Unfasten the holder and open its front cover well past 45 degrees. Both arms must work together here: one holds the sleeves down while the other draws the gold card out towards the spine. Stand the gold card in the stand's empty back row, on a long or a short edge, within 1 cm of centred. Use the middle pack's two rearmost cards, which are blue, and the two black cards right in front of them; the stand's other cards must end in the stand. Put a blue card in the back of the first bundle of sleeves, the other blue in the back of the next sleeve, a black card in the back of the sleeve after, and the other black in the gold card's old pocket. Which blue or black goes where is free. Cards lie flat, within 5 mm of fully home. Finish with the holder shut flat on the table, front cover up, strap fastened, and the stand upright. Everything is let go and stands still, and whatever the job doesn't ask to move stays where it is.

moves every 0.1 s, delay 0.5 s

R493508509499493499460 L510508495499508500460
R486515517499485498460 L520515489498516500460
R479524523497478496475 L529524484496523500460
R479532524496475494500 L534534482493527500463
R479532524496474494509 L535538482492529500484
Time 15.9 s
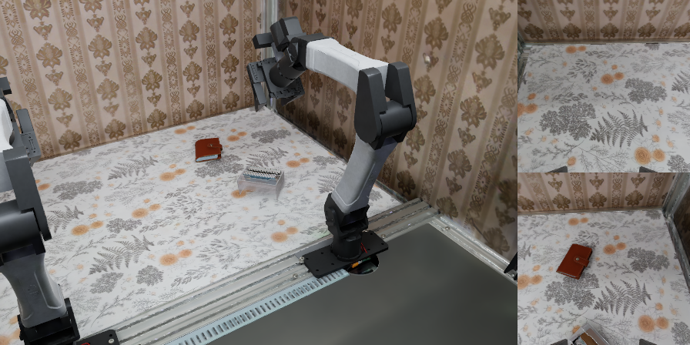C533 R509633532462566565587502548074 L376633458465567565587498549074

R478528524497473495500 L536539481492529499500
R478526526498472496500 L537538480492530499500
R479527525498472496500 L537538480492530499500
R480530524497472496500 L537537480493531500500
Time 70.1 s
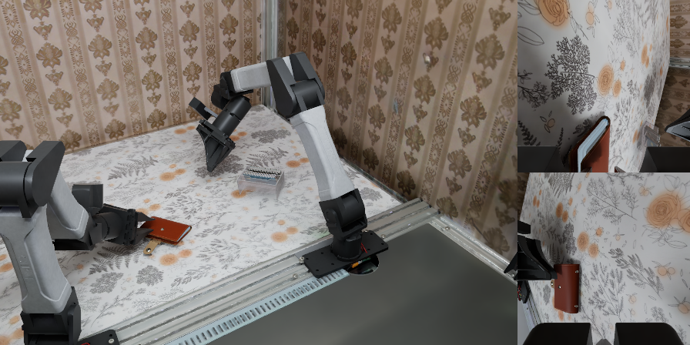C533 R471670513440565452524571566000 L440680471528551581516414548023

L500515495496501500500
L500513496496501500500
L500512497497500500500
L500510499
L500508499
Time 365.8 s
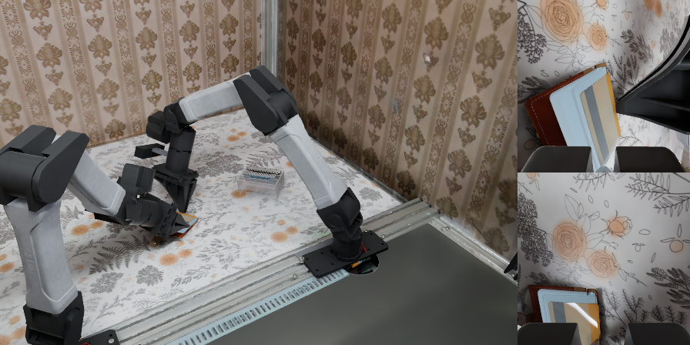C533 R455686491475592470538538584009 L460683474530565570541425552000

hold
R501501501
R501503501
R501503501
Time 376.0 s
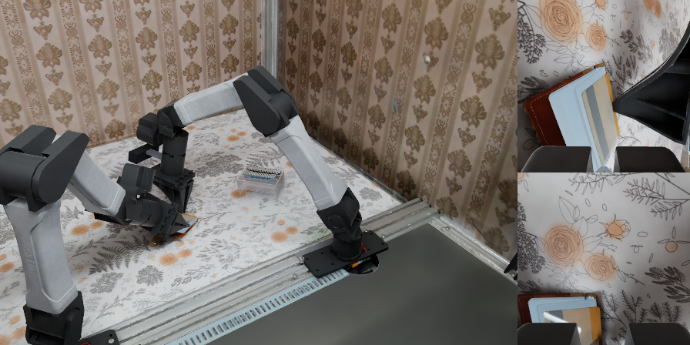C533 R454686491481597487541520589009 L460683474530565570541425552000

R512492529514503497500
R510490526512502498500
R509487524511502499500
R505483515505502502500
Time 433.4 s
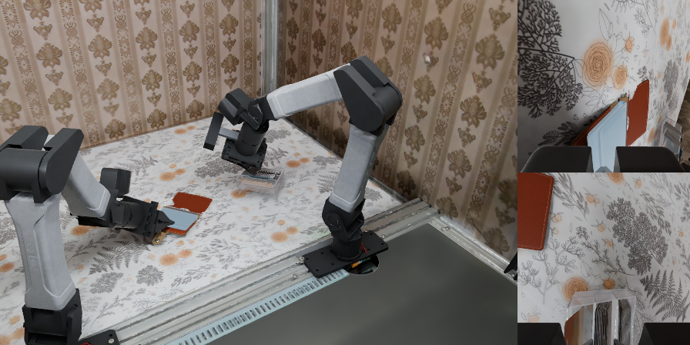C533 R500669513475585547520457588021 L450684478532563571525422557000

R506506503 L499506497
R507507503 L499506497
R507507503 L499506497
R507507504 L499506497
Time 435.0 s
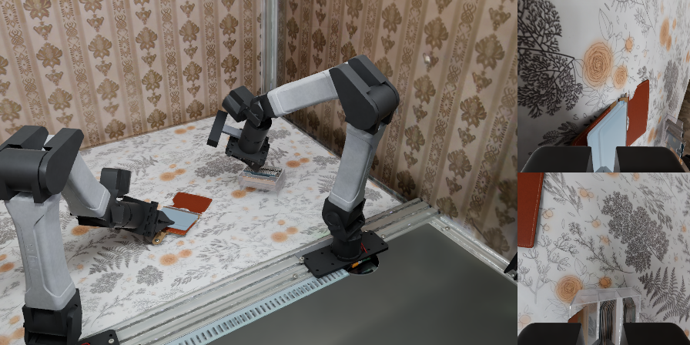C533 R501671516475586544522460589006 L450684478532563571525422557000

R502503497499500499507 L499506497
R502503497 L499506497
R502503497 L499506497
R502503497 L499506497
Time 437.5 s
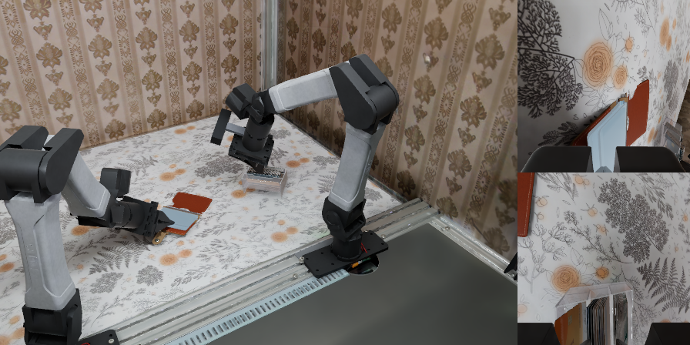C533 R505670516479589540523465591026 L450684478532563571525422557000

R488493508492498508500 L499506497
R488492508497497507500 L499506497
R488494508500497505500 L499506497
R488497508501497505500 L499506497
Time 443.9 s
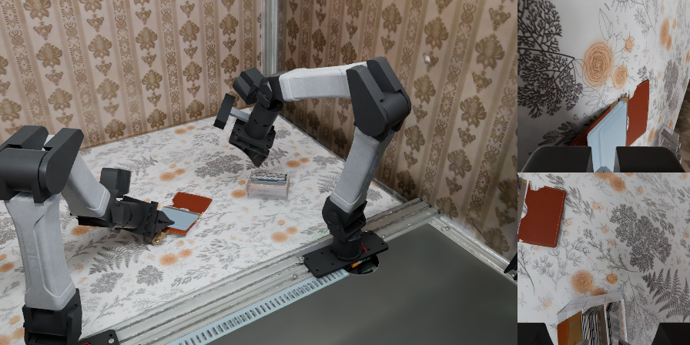C533 R503662512466587536519469593032 L450684478532563571525422557000

R516518504505503491500 L499506497
R514520502503501492500 L499506497
R513522500501500492500 L499506497
R512522499500500492500 L499506497
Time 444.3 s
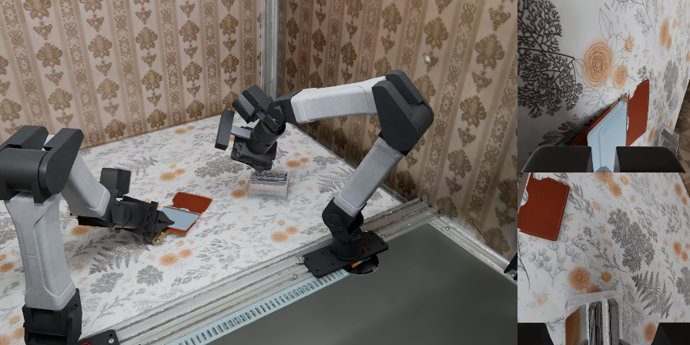C533 R504662508466577554513447584032 L450684478532563571525422557000

R511520499499500492500 L499506497
R511520499499500492500 L499506497
R511521499498500492500 L499506497
R512523498498500492500 L499506497
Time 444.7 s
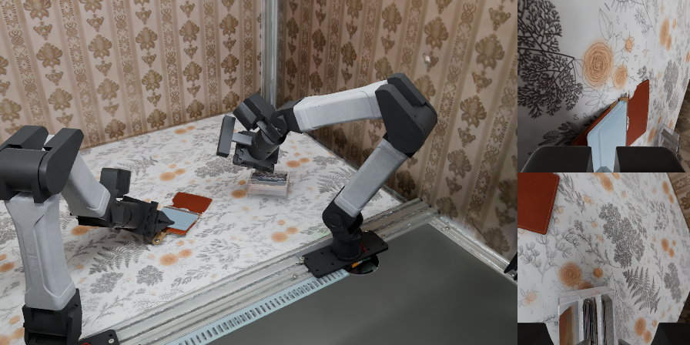C533 R506663509469573560513440579032 L450684478532563571525422557000

R512523498497500492500 L499506497
R512523498497500492500 L499506497
R511522499497500492500 L499506497
R511523499497500492500 L499506497
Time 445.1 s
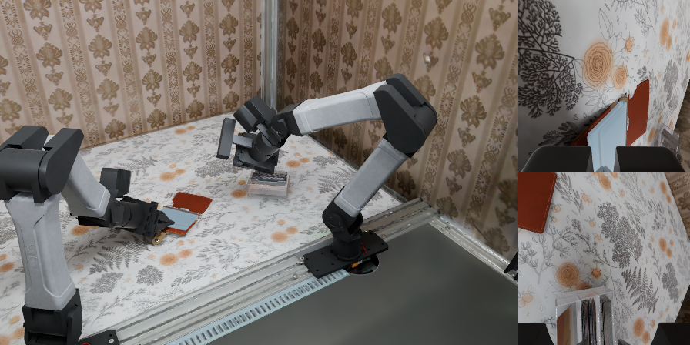C533 R506664510469572562514439578032 L450684478532563571525422557000

R512522498497500492500 L499506497
R513521498496500492500 L499506497
R513520498496500492500 L499506497
R512520498496500493500 L499506497
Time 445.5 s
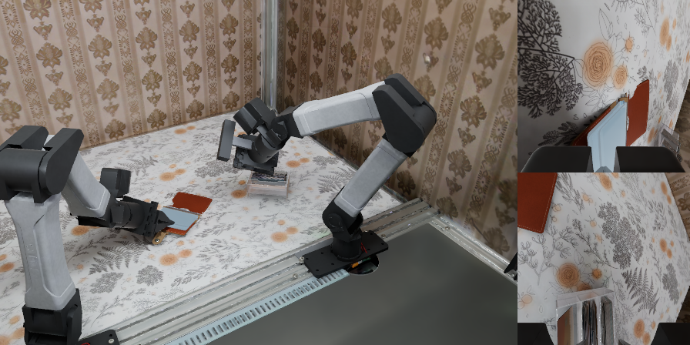C533 R505665510468571562513438578032 L450684478532563571525422557000

R512520497496501493500 L499506497
R512520497496501493500 L499506497
R510516497497500494500 L499506497
R507509499498500496500 L499506497
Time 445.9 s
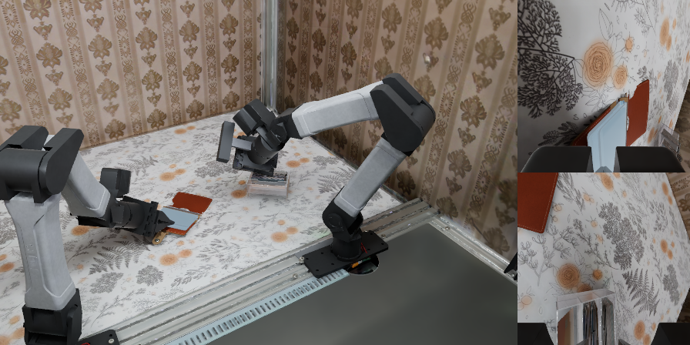C533 R505665510468571562512438577032 L450684478532563571525422557000

R503504499 L499506497
R501502499 L499506497
L499506497
L499506497
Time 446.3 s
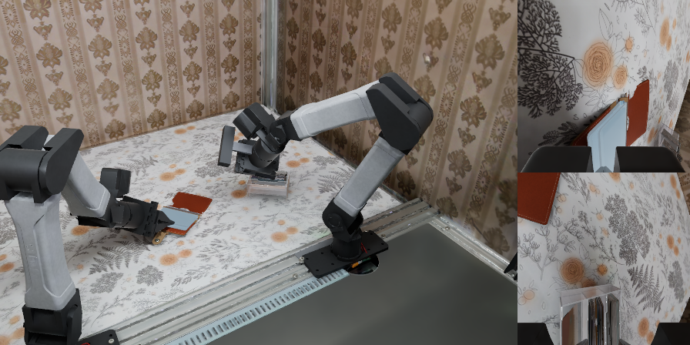C533 R507669510472574561510439579032 L450684478532563571525422557000

L499506497
L499506497
L499506497
R500500501 L499506497
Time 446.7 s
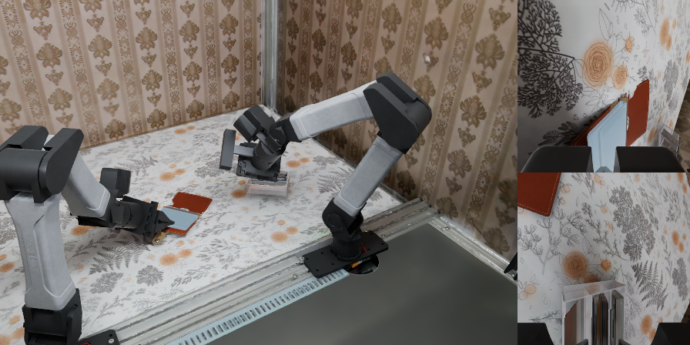C533 R508670510473575561509439579032 L450684478532563571525422557000

R500500502 L499506497
R500500503 L499506497
R500499504 L499506497
R499498505 L499506497
R499497505 L499506497
R498496506499500502500 L499506497
R497495506497500503500 L499506497
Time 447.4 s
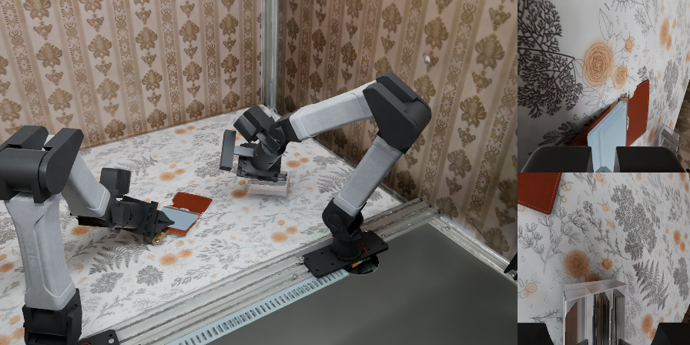C533 R509670510474576560508440579032 L450684478532563571525422557000

R496494506496499503500 L499506497
R493491507495499504500 L499506497
R490488509494499505500 L499506497
R489488509491499506500 L499506497
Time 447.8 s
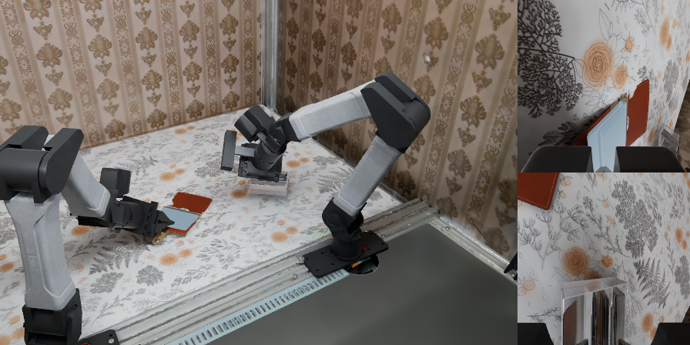C533 R509671511475576560508440580032 L450684478532563571525422557000

R488489509490499507500 L499506497
R488490508489498507500 L499506497
R487491507489498507500 L499506497
R487491507490498507500 L499506497
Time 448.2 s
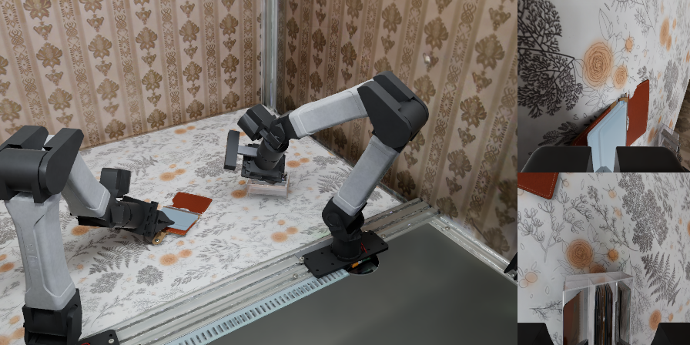C533 R512673511477581554508446584032 L450684478532563571525422557000

R487491508490498508500 L499506497
R488491508490498508500 L499506497
R488490508494498507500 L499506497
R488490507499498506500 L499506497
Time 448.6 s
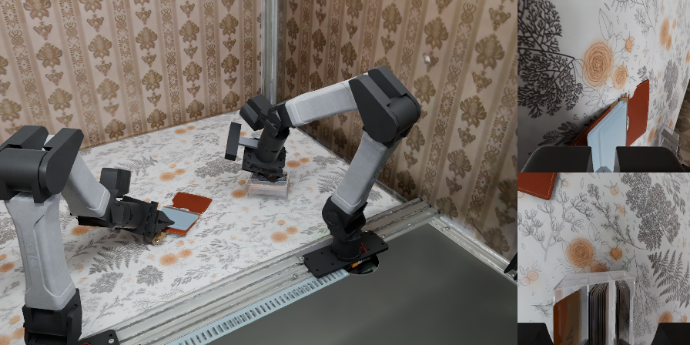C533 R512673512477587543510458590032 L450684478532563571525422557000

R489490507501498504500 L499506497
R491489507502499503500 L499506497
R491489508503500503500 L499506497
R492489508503500503500 L499506497
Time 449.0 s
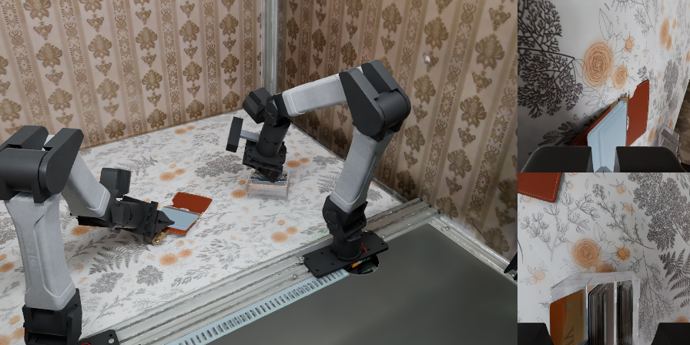C533 R512674512475592531511471595032 L450684478532563571525422557000

R493491507502500503500 L499506497
R495494504 L499506497
R497497502 L499506497
L499506497
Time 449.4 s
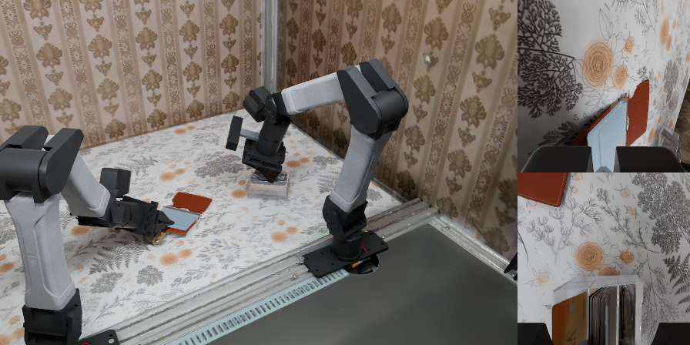C533 R511674512473592528511474596032 L450684478532563571525422557000

L499506497
L499506497
L499506497
L499506497
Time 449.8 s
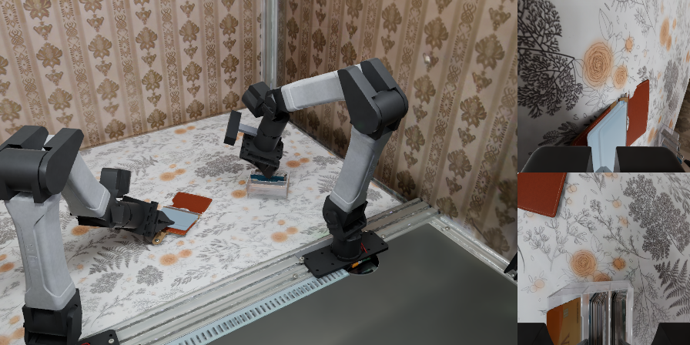C533 R509671514470591530511472596032 L450684478532563571525422557000

L499506497
R500500499501500500495 L499506497
R500501498501500500495 L499506497
R500501497 L499506497
R500502496 L499506497
R501502495500500500495 L499506497
R502503495500501500495 L499506497
R502503494500501499495 L499506497
R502504493 L499506497
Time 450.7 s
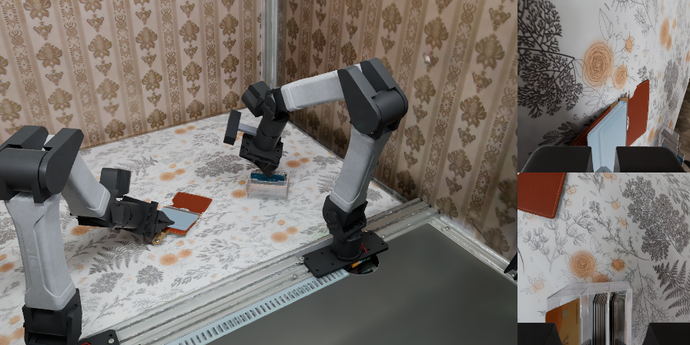C533 R509671514470591530511472595025 L450684478532563571525422557000

R502504492500500499495 L499506497
R502505492500500499495 L499506497
R502505492500500499495 L499506497
R503505492 L499506497
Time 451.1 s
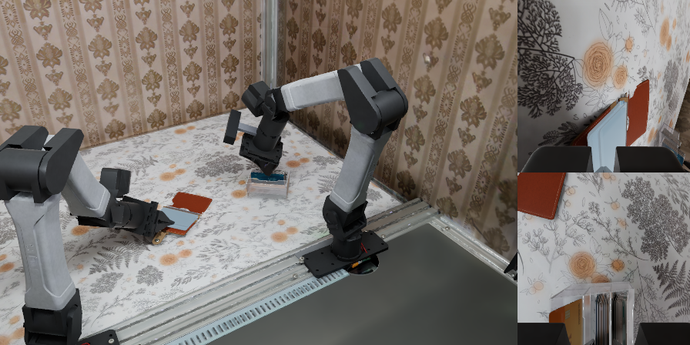C533 R509671514470590530512472595019 L450684478532563571525422557000

R504505493500500499495 L499506497
R504505493500500499495 L499506497
R504505493500500499495 L499506497
R505505493500500499507 L499506497
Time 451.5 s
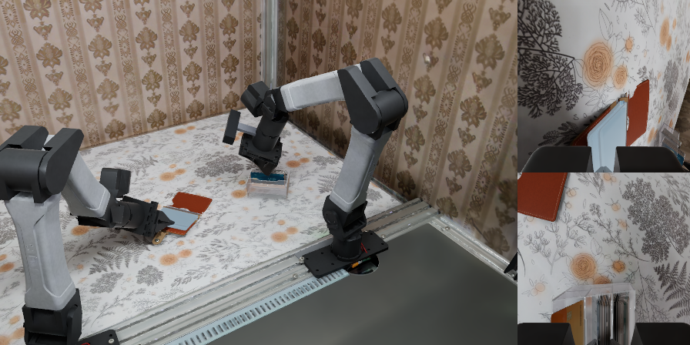C533 R508671514469590530512473595014 L450684478532563571525422557000

R504505494 L499506497
R504504495 L499506497
R503504496 L499506497
R503504497 L499506497
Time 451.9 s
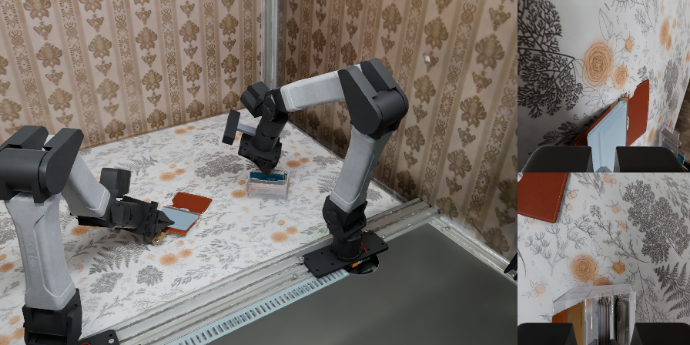C533 R508671514469590530512472595012 L450684478532563571525422557000

R503504497 L499506497
R503504497 L499506497
R502504498 L499506497
R502504498 L499506497
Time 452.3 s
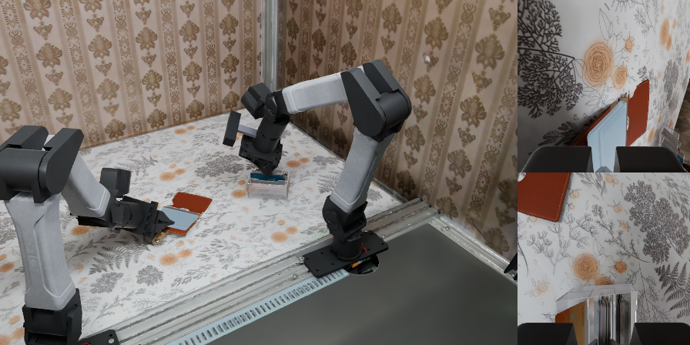C533 R508671513469590531512471595012 L450684478532563571525422557000

R502504498 L499506497
R502504498 L499506497
R502504498 L499506497
R502503498 L499506497
R502503498 L499506497
R502503498 L499506497
R502503498 L499506497
R502503498 L499506497
R502502499 L499506497
R502501499 L499506497
R501500500498500499500 L499506497
L499506497
R500498501 L499506497
R499497502498500499500 L499506497
R499496502 L499506497
R498495504 L499506497
R498494506497500501500 L499506497
R498494507495500501500 L499506497
R496493508493499502500 L499506497
R496493509493499503500 L499506497
R495492510494499504500 L499506497
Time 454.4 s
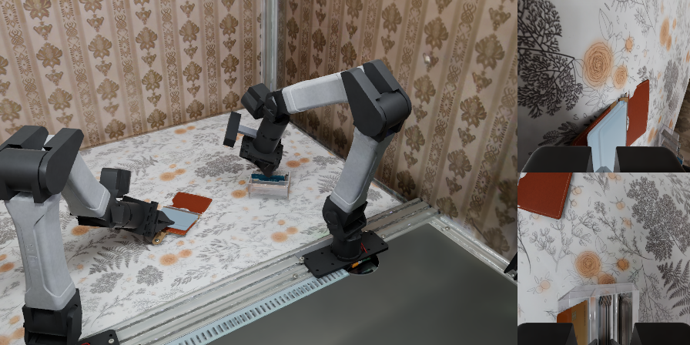C533 R509671512470590530512472595012 L450684478532563571525422557000

R495492511494498504500 L499506497
R495492511494498504500 L499506497
R494493511493498504500 L499506497
R494493512493498505500 L499506497
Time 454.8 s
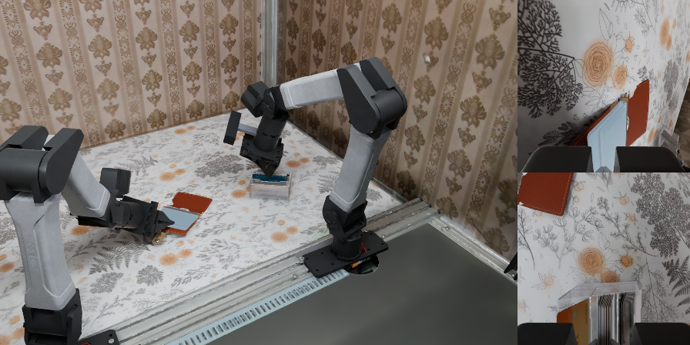C533 R509671512472593524512478597012 L450684478532563571525422557000

R494493512493498505500 L499506497
R494493512493498505500 L499506497
R494493512493498505500 L499506497
R494494512494498505500 L499506497
